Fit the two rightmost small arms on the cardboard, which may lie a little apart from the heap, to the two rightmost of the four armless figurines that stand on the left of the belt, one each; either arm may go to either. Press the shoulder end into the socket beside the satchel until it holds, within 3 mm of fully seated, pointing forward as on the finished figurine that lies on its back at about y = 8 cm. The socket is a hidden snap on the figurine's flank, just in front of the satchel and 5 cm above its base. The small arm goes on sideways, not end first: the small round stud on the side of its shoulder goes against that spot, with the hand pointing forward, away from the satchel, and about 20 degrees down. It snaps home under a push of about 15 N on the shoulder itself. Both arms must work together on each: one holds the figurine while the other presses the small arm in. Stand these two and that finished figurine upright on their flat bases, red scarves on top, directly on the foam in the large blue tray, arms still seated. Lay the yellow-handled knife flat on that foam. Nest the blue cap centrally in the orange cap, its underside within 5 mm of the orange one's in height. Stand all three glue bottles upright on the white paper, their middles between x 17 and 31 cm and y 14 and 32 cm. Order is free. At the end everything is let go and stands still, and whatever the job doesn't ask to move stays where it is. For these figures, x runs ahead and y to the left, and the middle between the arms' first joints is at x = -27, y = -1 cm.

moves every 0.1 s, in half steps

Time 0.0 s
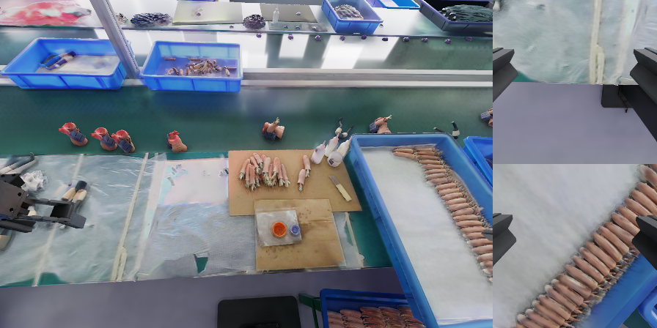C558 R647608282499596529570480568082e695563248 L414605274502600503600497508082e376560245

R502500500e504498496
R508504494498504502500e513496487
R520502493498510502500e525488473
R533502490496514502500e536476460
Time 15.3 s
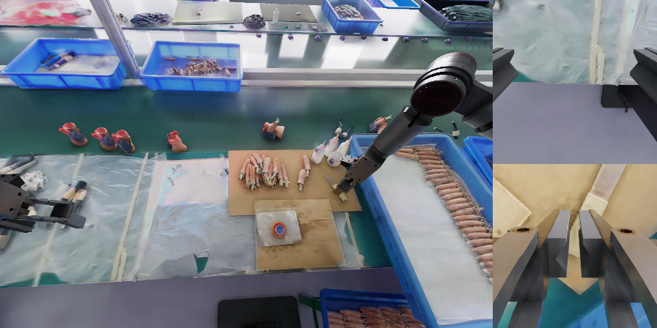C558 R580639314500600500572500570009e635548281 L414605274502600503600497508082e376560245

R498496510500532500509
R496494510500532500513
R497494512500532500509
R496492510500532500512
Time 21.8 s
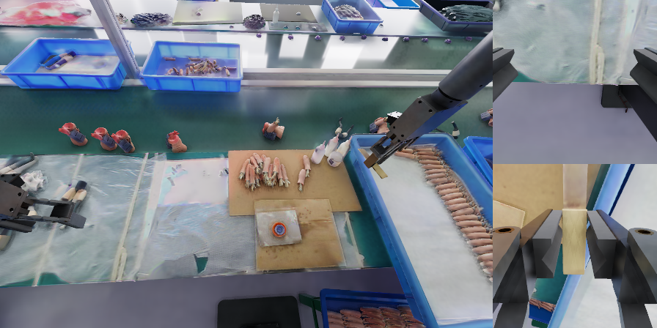C558 R594610322499600501595501532018e645533283 L414605274502600503600497508082e376560245

R688636583500558500490e605554479
R679614559502548496490e593542475
R593552519500522496490e543516486
R522510501
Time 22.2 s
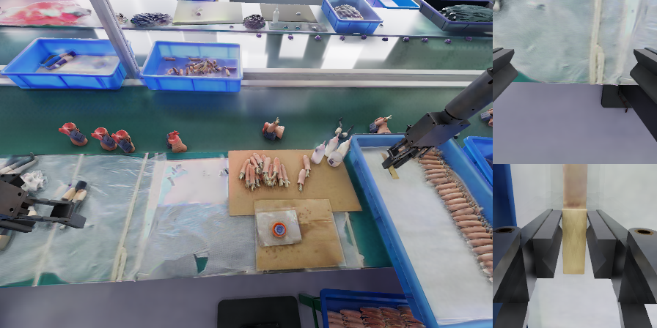C558 R622629331501600501600499506018e659541280 L414605274502600503600497508082e376560245

hold
hold
hold
R500512502
R500524502
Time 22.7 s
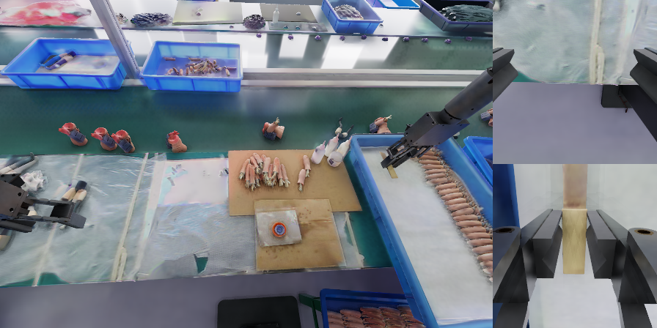C558 R621629332500600502600500506018e659541280 L414605274502600503600497508082e376560245

R500530502
R500530500498500498490
R500528500
R498528502
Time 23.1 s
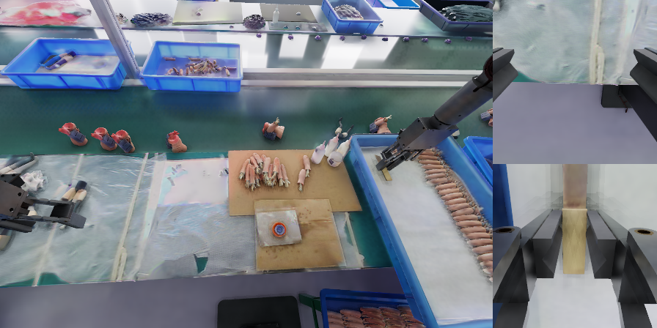C558 R621635333501600501600499506018e657543280 L414605274502600503600497508082e376560245

R500520502
R498512500
R498508498
R500504498498498500514
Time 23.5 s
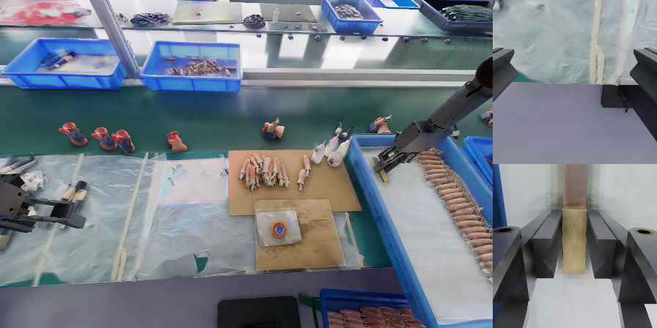C558 R621638333501600501600499506019e656544280 L414605274502600503600497508082e376560245

R500502500498498500514
R498500500500500500512
hold
hold
